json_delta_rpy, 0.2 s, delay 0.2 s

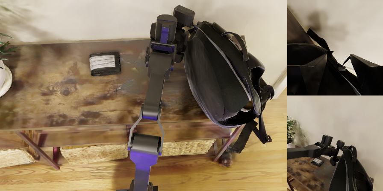R 531 -215 551, 70 -59 -40, 37 -18 91, 51. Camera -124 -3 1530, 40 -4 -92, -10 -100 0

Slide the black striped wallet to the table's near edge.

{"arm": {"position": {"x": -2.6, "y": 1.9, "z": 2.1}, "rotation": {"roll": -0.2, "pitch": -0.3, "yaw": -0.2}, "grip": 0.91}}
